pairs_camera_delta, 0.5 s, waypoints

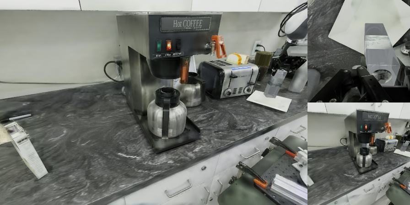R 657 -149 775, 9 72 69, -96 -11 24, 47. Camera 424, -2 -87 -48

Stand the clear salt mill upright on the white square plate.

position x=+0 y=+13 z=+5 rotation rx=+0.0 ry=+0.1 rz=+0.3 grip=-40
